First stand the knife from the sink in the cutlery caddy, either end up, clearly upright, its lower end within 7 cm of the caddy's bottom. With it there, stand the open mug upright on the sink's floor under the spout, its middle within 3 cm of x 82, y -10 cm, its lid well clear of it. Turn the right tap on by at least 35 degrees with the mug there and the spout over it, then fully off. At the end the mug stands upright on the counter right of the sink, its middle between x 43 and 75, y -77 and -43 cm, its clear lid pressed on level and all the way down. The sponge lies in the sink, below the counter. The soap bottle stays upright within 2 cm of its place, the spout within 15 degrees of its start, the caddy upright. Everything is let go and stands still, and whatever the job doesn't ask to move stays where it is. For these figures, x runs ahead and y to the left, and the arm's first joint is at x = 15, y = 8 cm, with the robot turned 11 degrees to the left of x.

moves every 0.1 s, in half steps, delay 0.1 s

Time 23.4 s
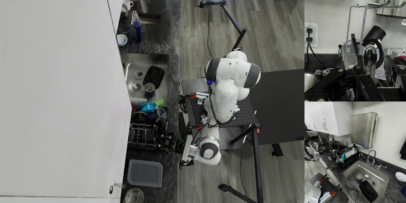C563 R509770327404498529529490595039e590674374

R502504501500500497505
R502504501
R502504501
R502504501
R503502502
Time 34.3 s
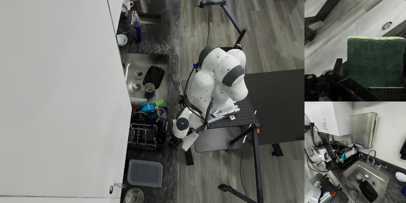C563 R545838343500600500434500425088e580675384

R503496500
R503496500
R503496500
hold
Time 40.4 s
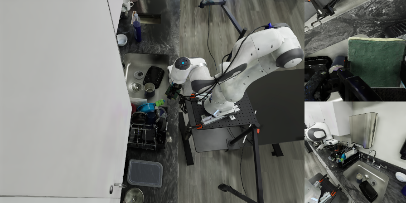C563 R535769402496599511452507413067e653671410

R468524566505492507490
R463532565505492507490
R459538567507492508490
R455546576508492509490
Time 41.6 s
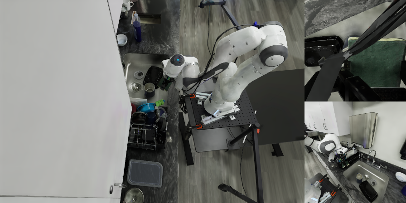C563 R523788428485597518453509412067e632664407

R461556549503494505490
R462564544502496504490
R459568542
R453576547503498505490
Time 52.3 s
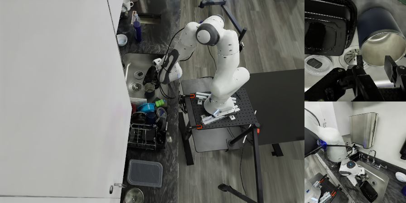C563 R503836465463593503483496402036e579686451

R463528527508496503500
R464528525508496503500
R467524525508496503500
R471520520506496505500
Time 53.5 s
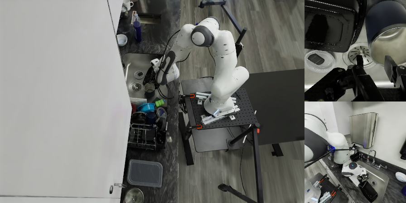C563 R498841468462592505486500401036e575691453

hold
R501496498
R501496498
R501496498
R503496500
R503496500
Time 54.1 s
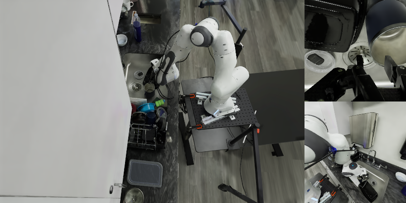C563 R498841468462592505486500401036e574692453

R503496500
R503496500
R503496500
R503496500
R503496500
R503496500
R504498498
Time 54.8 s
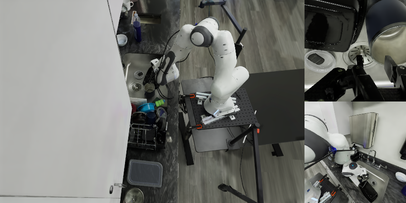C563 R498841469462592506485500401036e574692453

R504498498
R505500497
R505500497
R504510498
R501518498
R497532500
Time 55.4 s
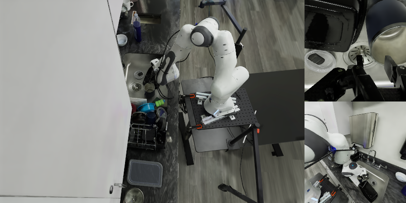C563 R498841469462592506485500401036e574692453

R494544501
R490550500
R486550502
R483546505
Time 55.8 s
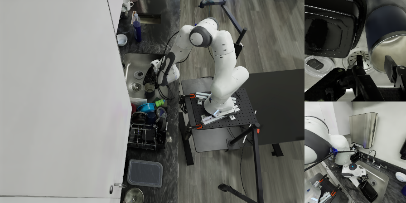C563 R500844468463593505486500401036e573694454

R481542508
R481540508
R481538508
R481534508
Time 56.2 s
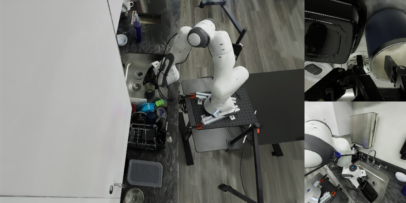C563 R500848468463593505486499401036e571697456

R482532506
R482530506
R482526506
R484522508
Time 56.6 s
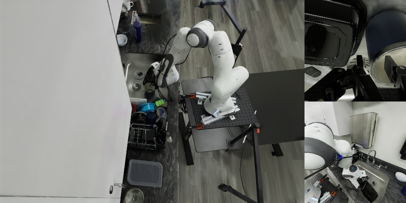C563 R500850468463593505486499401036e571699457

R484520508
R484518508
R486518504
R490514503
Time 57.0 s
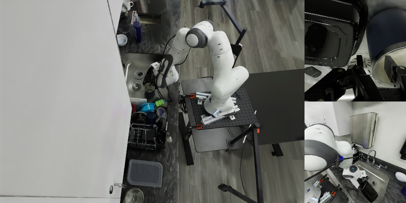C563 R498852468462592505485499401036e570701458

R496508502
hold
hold
R502496501
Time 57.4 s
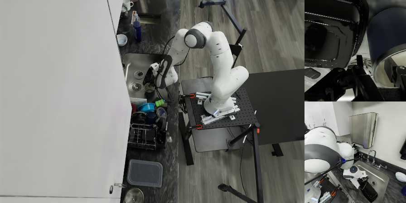C563 R497853469462592505485500401036e569703458

R503496500
R503496500
R503496500
R503496500
R503496500
R503496500
R503496500
R503496500
R503496500
R503496500
R503496500
R504498498
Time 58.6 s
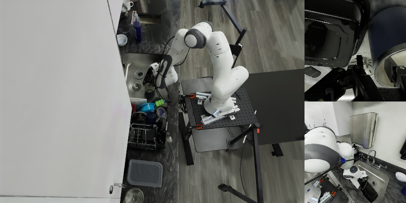C563 R497853469462592506486500401036e569703458

R504498498
R505500497
R505500497
R504500498500500500464
R503500500500500500464
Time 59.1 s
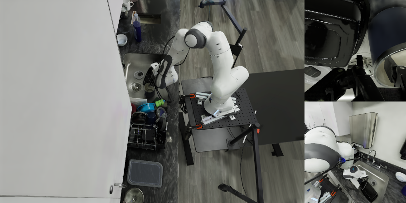C563 R497853469462592506486500401035e569702458

R500500500500500500466
R500500500500500500476
R498500499500500500485
R498500499500500500493
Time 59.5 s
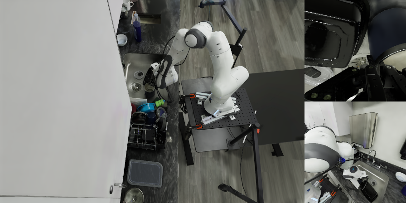C563 R498853469462592506486500401007e569702458

R498500499500500500493
R498500499500500500493
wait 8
R498488499
R498474496
R471460495
R444448494
R435448495498504499493
R416456502500508500493
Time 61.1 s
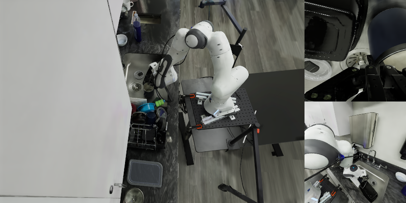C563 R494849468462592505487500401007e568700455

R407468511500512500493
R405480517499512502493
R400488520497514500493
R397492523497514500493
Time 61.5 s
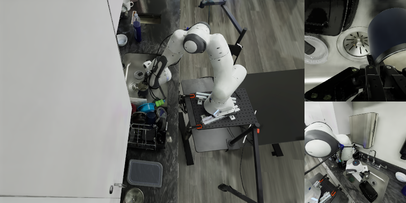C563 R483844467462592507484501401007e563697446

R403496525497514500493
R398504526499514502493
R399512527499514502493
R409520527497512500493
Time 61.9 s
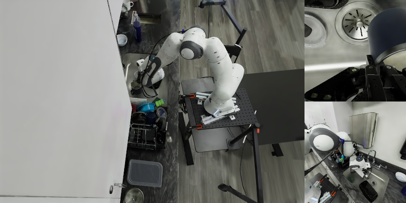C563 R470841469462592509480501402007e557698439

R420532526498510499493
R430540526498510499493
R442544525500508500493
R451542523499508502493
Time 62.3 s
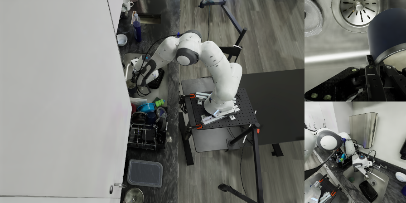C563 R459842471463592510476501403007e552703434

R464544520499506502493
R476542517499506502493
R485540516
R486540514
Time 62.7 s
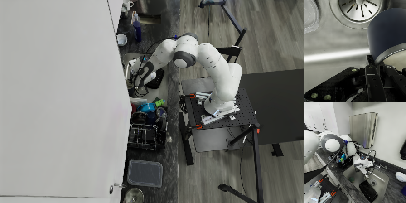C563 R456846472463592510476501403007e549707434

R487538513
R487534513
R489528514
R489524514
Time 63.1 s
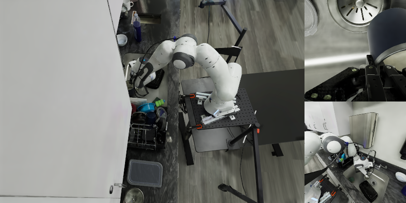C563 R456849472463592510476500403007e548709434

R489520514
R489520514
R489518514499504502529
R489518514499504502529
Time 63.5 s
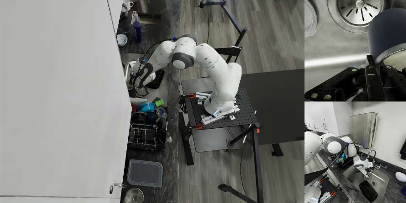C563 R456849472463593510476500403007e548710434

R490518513499504502528
R493520512500504500519
R498524509500504500511
R499522507
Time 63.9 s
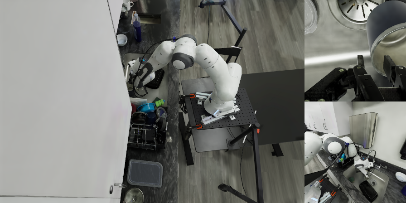C563 R455849473463592510475500403034e547711434

R501516506
R499506504
hold
R500494500
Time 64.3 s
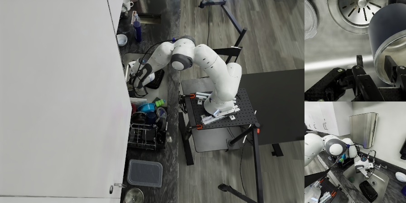C563 R455852473463592510474500404036e546713435

R501494498
R501494498
R501496498
R501496498
R502496497
R502496497
R502496497
R504496495
R505496497
R504498498
R504498498
R506498499
R506498499
R506498499
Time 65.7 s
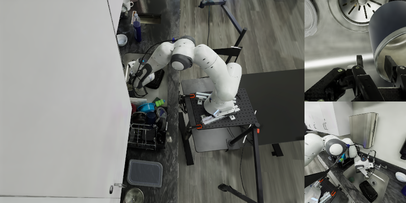C563 R454852473463592511474500404036e546713435

R504498498
hold
hold
hold
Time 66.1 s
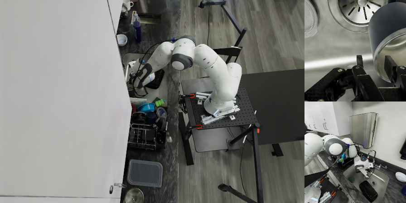C563 R455852473463592510474500404036e547713435

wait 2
R499484502
R499466502
R498430519502494501509
R498402534503486502509
R493386563509474502508
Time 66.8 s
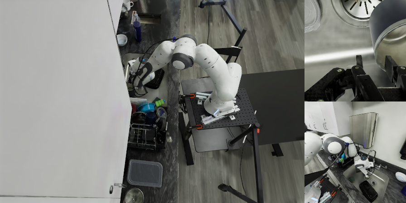C563 R453846475461591512474501404041e548710435

R491382585512462502500
R482390600517454498500
R471398604518448497500
R454406606521446496500
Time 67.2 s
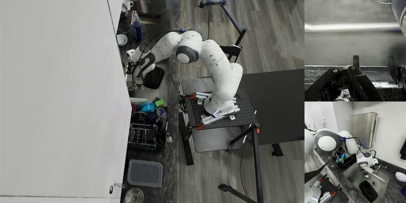C563 R451828488457589513487509401045e554702438

R439410605522444497500
R435418604524444496500
R434426603524444496500
R434440599527446496500
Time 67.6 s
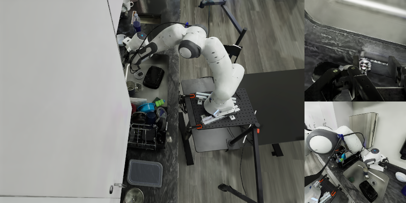C563 R445813503455588513512521403045e559700444

R435456594528446494500
R450486570521460496500
R451504561522460495500
R452514557523458493500
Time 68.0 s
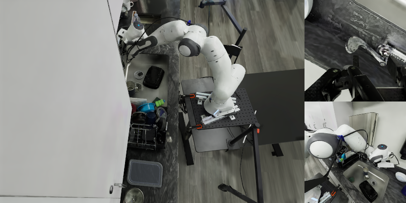C563 R439803513453587514533532411045e559703448

R455532554525458491500
R459542552523462493500
R467548548519468495500
R476552540512478497500
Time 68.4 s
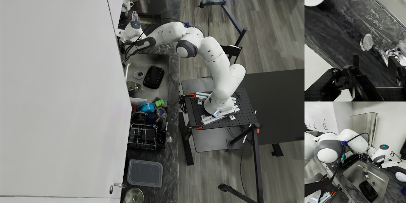C563 R434805518453587516549540422045e557709450

R484548533507486498500
R488540528504490498500
R490534525503492500500
R491530524503494500500
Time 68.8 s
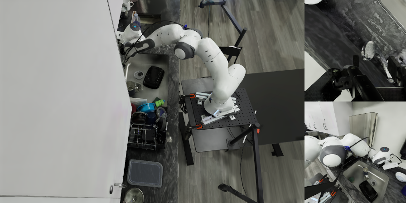C563 R433810519453587516553542426045e555714452

R493530525
R493530525
R493528525503496500500
R491522524504496501500
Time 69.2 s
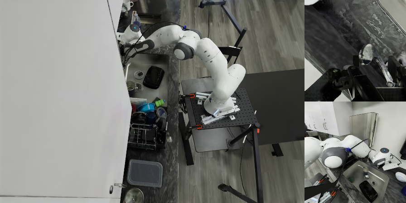C563 R432813519453587515554541426045e555716452

R491516524504496501500
R493514522504496501500
R493512522504496501500
R493512522504496501500
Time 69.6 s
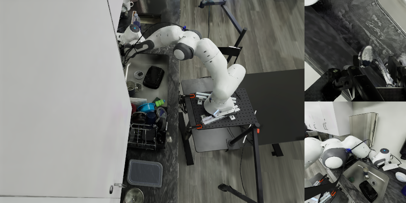C563 R432814519454587515554541427045e555717453

R494510521
R494506518
R494502511
R496498505
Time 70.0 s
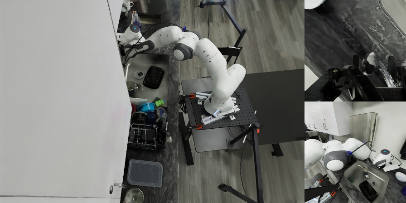C563 R432816522453587516555543428045e555720454

R497496498
R499496494
R502498494
R505500497
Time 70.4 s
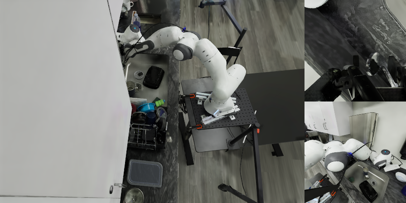C563 R431815522452586516554543428045e554721454

R505500497
R505500497
R505500497
R505500497
R505500497
R505500497
R505500497
R505500497
R505500497
R506500499
R506498499
R504498501
R504498501
R504498501
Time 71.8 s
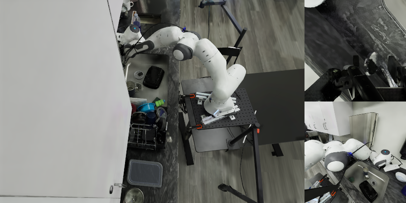C563 R431816522453587516555543428045e554721454

hold
hold
hold
hold
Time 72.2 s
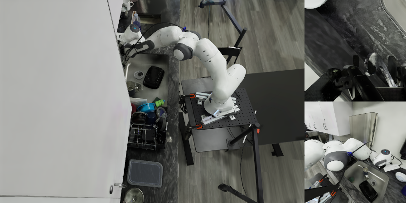C563 R432816522453587516555543428045e555720454

hold
R505500497
R513498493
R526498483
R537496476
R542494467
